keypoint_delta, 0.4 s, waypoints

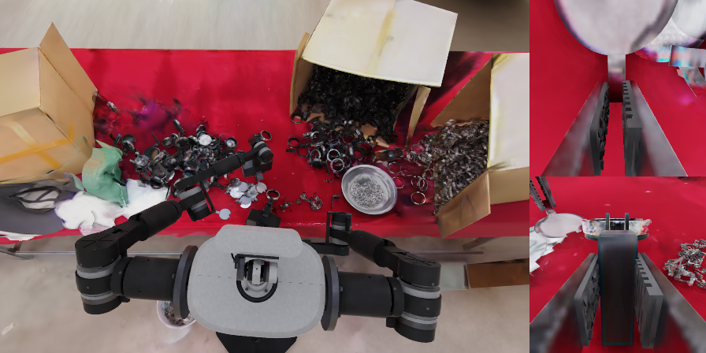R 46 1260 508, 25 45 85, 95 2 -30, 19. L -12 1270 676, 1 100 -4, -94 -1 -34, 9. Camera 1299, 2 88 47, 100 -2 0

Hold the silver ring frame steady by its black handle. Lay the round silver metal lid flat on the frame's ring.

R500500500518501494482500506 L504462498510500505493500499
